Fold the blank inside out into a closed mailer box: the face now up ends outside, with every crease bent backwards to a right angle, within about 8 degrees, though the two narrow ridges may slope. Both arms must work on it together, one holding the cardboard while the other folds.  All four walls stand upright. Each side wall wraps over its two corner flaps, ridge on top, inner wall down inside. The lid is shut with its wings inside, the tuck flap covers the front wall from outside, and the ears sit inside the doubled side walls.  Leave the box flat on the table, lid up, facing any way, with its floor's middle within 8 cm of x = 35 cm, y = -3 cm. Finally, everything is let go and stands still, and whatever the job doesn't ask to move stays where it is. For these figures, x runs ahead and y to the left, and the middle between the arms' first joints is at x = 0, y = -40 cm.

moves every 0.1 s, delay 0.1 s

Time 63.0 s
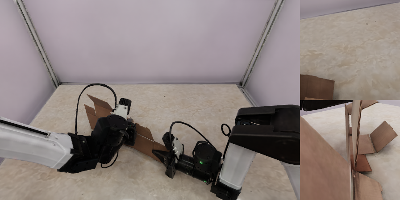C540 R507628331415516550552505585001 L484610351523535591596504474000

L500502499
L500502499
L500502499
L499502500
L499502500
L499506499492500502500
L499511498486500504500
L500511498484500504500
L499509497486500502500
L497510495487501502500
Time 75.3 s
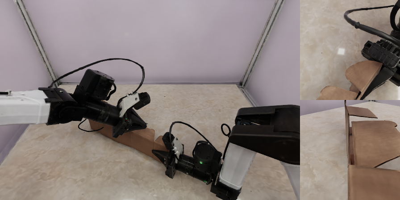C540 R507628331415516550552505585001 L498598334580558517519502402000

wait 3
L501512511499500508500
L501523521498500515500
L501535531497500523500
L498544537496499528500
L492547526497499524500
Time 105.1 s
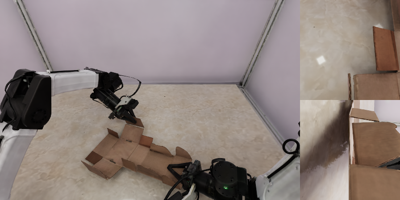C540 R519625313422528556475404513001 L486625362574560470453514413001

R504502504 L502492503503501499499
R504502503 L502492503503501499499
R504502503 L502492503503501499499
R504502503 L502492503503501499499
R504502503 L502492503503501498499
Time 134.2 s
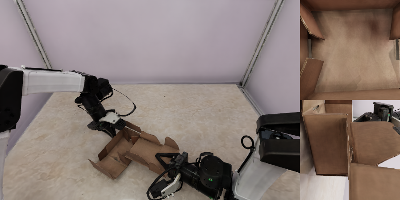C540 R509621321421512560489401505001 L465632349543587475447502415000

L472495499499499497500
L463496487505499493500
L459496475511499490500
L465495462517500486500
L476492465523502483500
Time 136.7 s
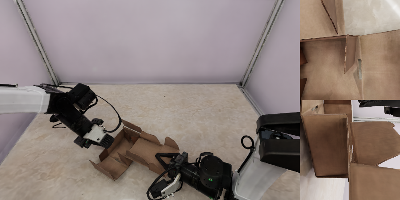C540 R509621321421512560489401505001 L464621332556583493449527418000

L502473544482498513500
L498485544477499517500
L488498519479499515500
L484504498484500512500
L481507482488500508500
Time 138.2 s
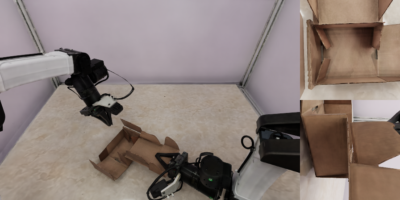C540 R509621321421512560489401505001 L465611347543587476448502415000

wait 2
L505508497506500510500
L510516493512500520500
L514523491517499528500
L519521490522499531500
L514521498522497526500
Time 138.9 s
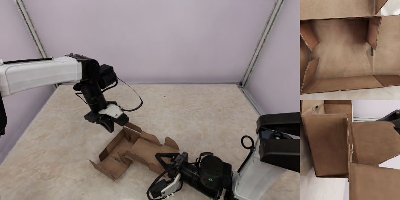C540 R509621321421512560489401505001 L467617343525595481445498417000

L507522505520495522500
L501527511515494513500
L500532512511495507500
L496527513507496503500
L495517515505497501500
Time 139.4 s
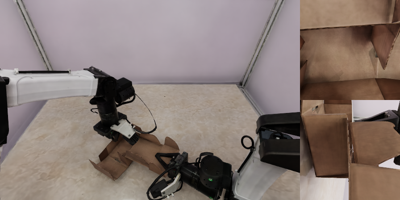C540 R509621321421512560489401505001 L468627341503600496446498416000

L496507516505498500500
L496505515504498500500
L497505510
L499504507
L507489494
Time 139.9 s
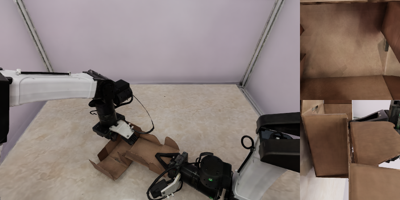C540 R509621321421512560489401505001 L466629344503600499448500415000

L514473484
L512471466
L510469453
L505476446503499498500
L497487444502498498500
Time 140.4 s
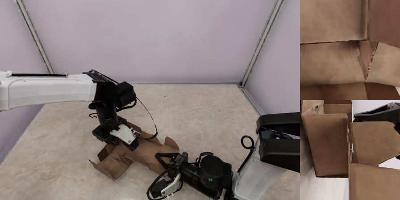C540 R509621321421512560489401505001 L469624334502600498445499416000

L498507459502497499500
L502522474502496498500
L509534491504496497500
L512540500504496496500
L515535504505497495500
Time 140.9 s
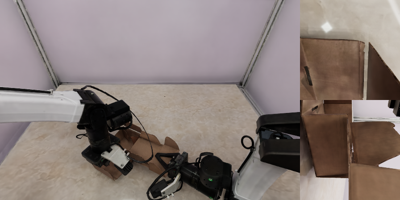C540 R509621321421512560489401505001 L464630318499600496446496416000

L515531506504498496500
R500501500 L514523505504499496500
R500502500 L513517505503499497500
R500502500 L511512503503499498500
R500503500 L510509502
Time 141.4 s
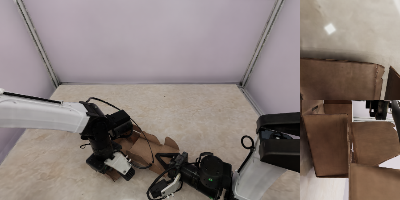C540 R509621321421512560489401505001 L466639319502600498447499415000

R500503500 L508507501
R500503500 L507506500
R502503499 L506506500
R504503498 L506506499
R506502497 L505505499
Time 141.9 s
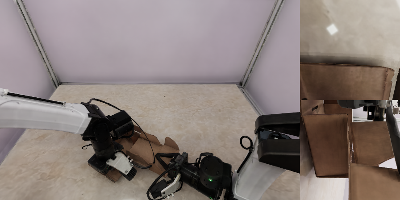C540 R509622321421512560489401505001 L467640320503600499447501415000

R507502496 L503502500
R509502494
R511502494
R509502495
R508501497
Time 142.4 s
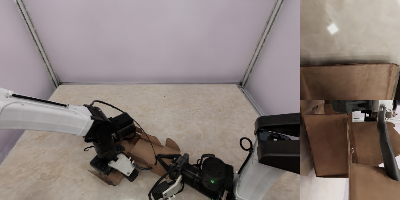C540 R510622320421512560489401505001 L468641320503600500448501415000

R506501498 L500485500
R506501498 L500471500
R506501498 L497451503496501492500
R506501498 L497432508492500484500
R504500499 L488428514489501475500
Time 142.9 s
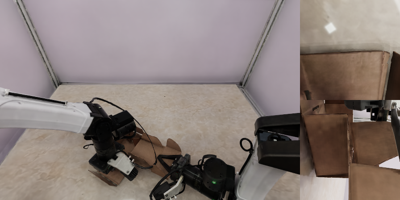C540 R511622320421512560489401505001 L468637319503600498448500415000

R502500500 L480432519487502470500
R501499500 L467454522487505466500
L462470523488508463500
L476479513492509470500
L492485500496510479500
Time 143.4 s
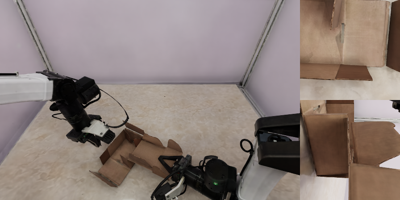C540 R512623320421512560489401505001 L454620333535593489456506410000

L509488487498512487500
L512490486498509490500
L508491489498506493500
L506492490498504494500
L504493492498503495500
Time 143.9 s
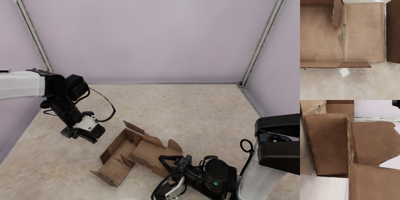C540 R512623320421512560489401505001 L453618333544588485450511414000

L503494494499502497500
L501495497
L500496499
L500497501
L500498501
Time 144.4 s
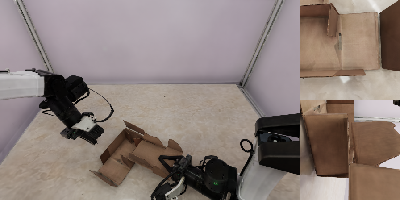C540 R512622320421512560489401505001 L454617331547587483449511415000

hold
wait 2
L499517501495497497500
L498533501491494494500
L498549500487492491500
L498558504485491489500
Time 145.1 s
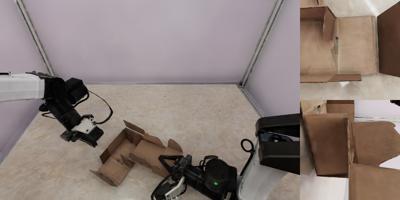C540 R512622320421512560489401505001 L454620329549584479450508414000

L507544503490492491500
L517526500496494493500
L522509499501490495500
L525503497501485496500
L517500500501485497500
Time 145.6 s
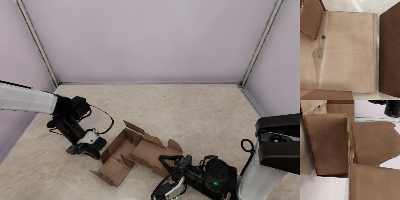C540 R512622320421512560489401505001 L455634326556579474457500410000

L512497508502488497500
L508497513502492497500
L505500510501495498500
L504500508501497498500
L503501507501497498500
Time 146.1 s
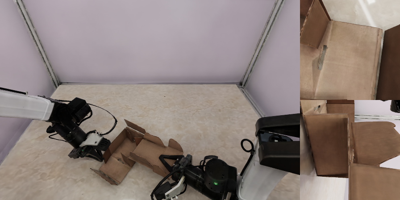C540 R512622320422512561489401505001 L458634325559578480466501406000

L503501506
L502501505
R499500498 L501501504
L500501502
L498502499
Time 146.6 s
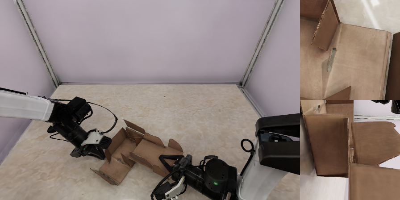C540 R512622320421512561489401505001 L460633327561577483468504405000

L498502498
R501500502 L497502497
R501500502 L498502497
R501500502 L498502497
R501500502 L498502497
L498502497
L498502497
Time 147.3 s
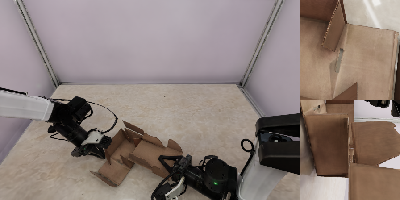C540 R512622319421512560489401505001 L460633327561577483468504405000

L499501498
L499501498
hold
hold
hold
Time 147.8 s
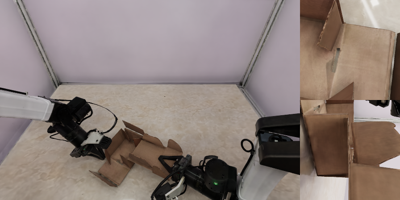C540 R512622319421512560489401505001 L459633327561577482468503405000

L506500502500491500500
L512499504500481500500
L516497509501473500500
L522489518505471499500
L522485526508473499500
L519486529508476499500
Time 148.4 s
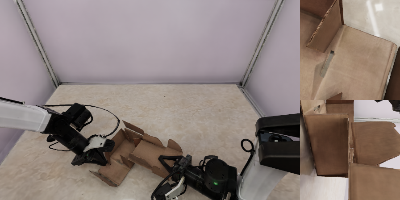C540 R512622320421512560489401505001 L462636323562578489488495401000

L514489526507482499500
L511490522507488499500
L508489519508493499500
L506490515508495499500
L491486513508510501500
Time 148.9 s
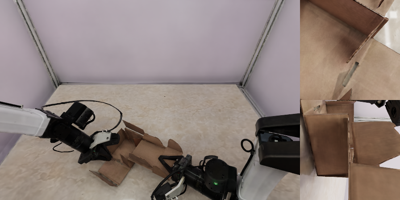C540 R512622320421512560489401505001 L465635327562578499504496400000

L476482512508524503500
L470480523508535504500
L469482533507540504500
L488491531504540504500
L505494528502539503500
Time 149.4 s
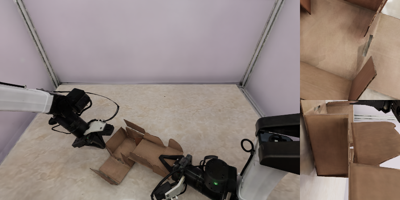C540 R513622320422512562489401505001 L457631338557581489480501402000

R498500497 L519494520502530501500
R498500496 L526493511503523500500
R498500497 L522494494501515501500
R499500498 L519494489501509501500
R499500498 L515498491501506501500
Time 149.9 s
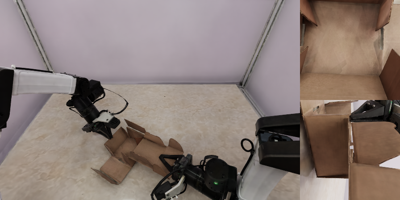C540 R512622320422512561489401505001 L463630346552582474453502412000

R499500498 L512501492501504501500
R499501498 L510502494502503502500
R499501498 L508502495502503502500
R499500498 L503486499503503504500
R499501498 L499471504504502505500
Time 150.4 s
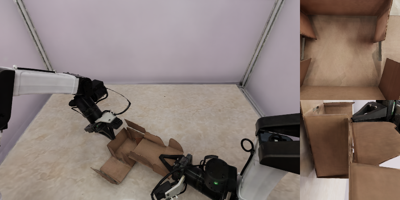C540 R512622320422512561490401506001 L466629345553580472451502413000

L503454504506501508500
L509442502508501510500
R502500502 L508453497507501510500
R502500502 L504465494505501508500
R502500502 L497478495504499506500
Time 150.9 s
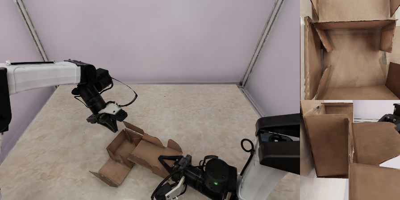C540 R512622319420512559489401505001 L469618345547584473448502415000

R502500502 L494485500504498504500
R501500502 L496486503505499503500
R501501502 L497485503506499502500
R501500502 L498486503505499501500
R501500502 L500488503505500500500
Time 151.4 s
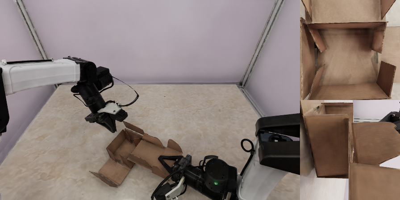C540 R512622319420512559489401505001 L468616344543586474449499414000

R501500501 L502493503
L502499501
L502503500
L501503499
L501503499
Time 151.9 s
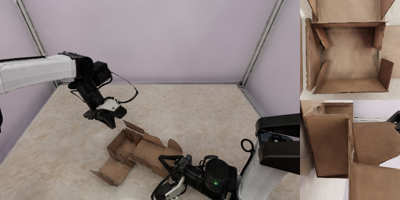C540 R512622320421512560489401505001 L468613345543587477449503414000

L501503500
L501503500
L501503500
L501503500
L500503500
L500503500
L508514495512498505500
L516525490526497511500
L522533490538495513500
L527526504548493510500
L526523532553489500500
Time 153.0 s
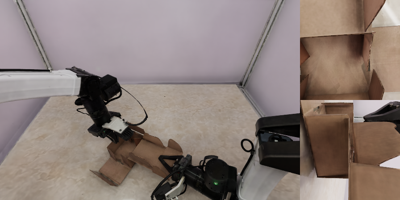C540 R512622320421512560489401505001 L472623335530595489444508418000

L523526551552486493500
L520516557545487487500
L522500558539489484500
R498493500501499503500 L514498550530491490500
R497492500502499502500 L513495544522493492500
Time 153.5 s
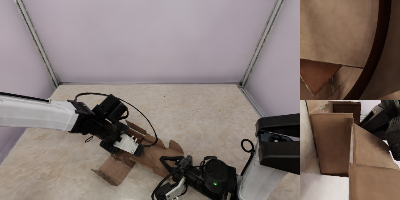C540 R513624320423515562487401508001 L480632342537587533452548427000

R494492496503496502500 L509497539517493496500
R492492494503495502500 L506501536513493499500
R491492492503494502500 L502502531511493500500
R490492491502493502500 L500502529510493501500
R489492489502492503500 L492503515503494502500
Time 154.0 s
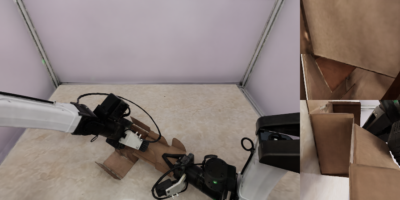C540 R515624323426515566487401508001 L484630347542581540454557432000

R489492489502492502500 L486503504496495503500
R489492489502492503500 L485503495491497504500
R489492489502493503500 L486503485488499503500
R491493491501494503500 L498502483490500500500
R494493495500497503500 L510499484493500497500
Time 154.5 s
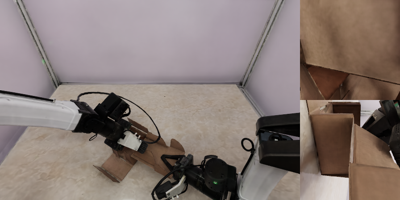C540 R514624321423515562486401506001 L483631344541586531452550428000

R497493500500499504500 L512497495500498495500
R499493503500501504500 L512495503506497495500
R501493505501503503500 L512496515512495494500
R502493507501504503500 L512498524517494494500
R502493507501504503500 L511499528519493494500
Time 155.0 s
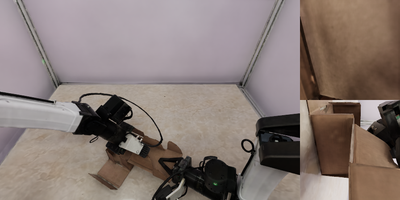C540 R512624318420515558486401506001 L487631340545585528452549428000

R502493507501504503500 L509500531520492495500
R501492506502503503500 L505502532517491498500
R501492505502502503500 L502504532514491500500
R505496505501503501500 L499505522508493500500
R505497504501503501500 L498502517506494500500
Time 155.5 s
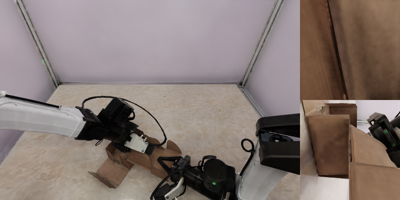C540 R511623319420514558488401506001 L491630345548578539456561434000

R505497504501502501500 L489500503496497502500
R504497503 L481498489486500505500
R504497503 L473497474465502509500
R504497503 L467495461447505511500
R505499503 L466499455435503515500
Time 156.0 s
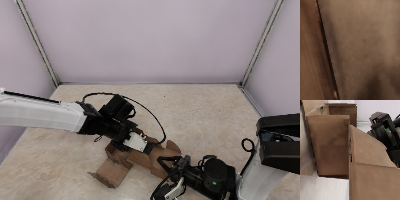C540 R511622319419512558489401505001 L488629343545585528453549427000

R505505502 L465510448429502519500
R505508502499502498500 L465520442436502522500
R504507501 L466515442445501522500
R502507501 L471503450462501516500
R502506501 L479495463476500509500
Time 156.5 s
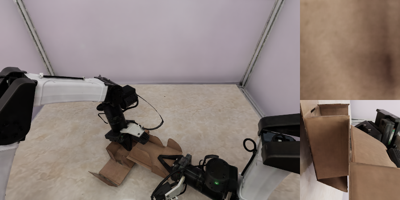C540 R511621319420510559490401504001 L481633334527591468450484415000

R501506500 L486492477486500503500
R501506500 L491493487492499500500
R501506500 L495481503500499494500
R501506500 L497468517508499488500
R501506500 L490458527512499484500
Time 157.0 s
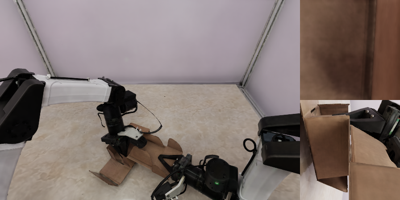C540 R512621319420510559490401504001 L478632328522587456451471418000

R500506500 L483450536516499481500
R500505499 L474451539518499480500
R500504499 L467458537517501481500
R500503499 L476473522512502487500
R500503499 L487485510507503491500
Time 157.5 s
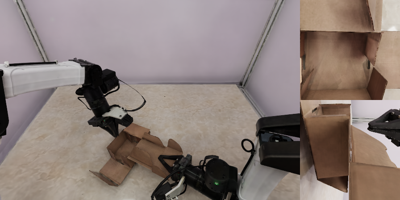C540 R512621319420511559490401505001 L469617341538589474451495413000

R500503499 L498494501503503494500
R500503500 L502497496501503495500
R500503500 L502496497501502495500
R500503499 L502496497501502496500
R500503499 L501495498501501496500
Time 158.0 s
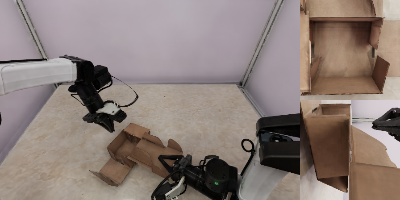C540 R512621319420511559490401505001 L467616343541588476450500414000

R500503500 L501493500502501497500
R500503500 L501494501
R500503500 L500497501
R500503500
R500503499 L499502501
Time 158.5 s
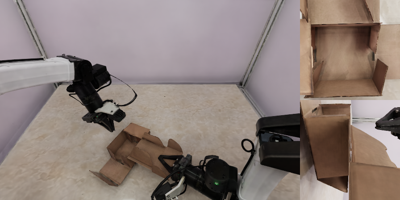C540 R512621319420511559490401505001 L467614343543587477448503415000

R500503499 L499502501
R500503500 L499502501
R500503500 L499501501
R500503500 L499501500
R500503500
R500503500
R500503500
R500503500
R500503500 L516504515498500499500
R500503499 L533507531497500497500
R500503500 L548512543496501496500
R500503500 L555519540493501496500
R500503500 L551527519492501498500
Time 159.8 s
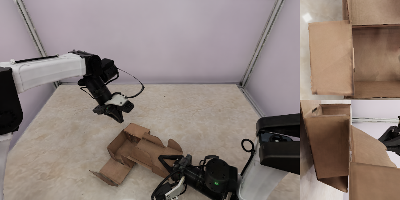C540 R512621319420511559490401505001 L476615355547586479448508415000

R500503500 L547531503492500499500
R500503500 L531529492493500501500
R500503500 L522525494495499500500
R500503500 L516521503497499500500
R500503500 L514519510
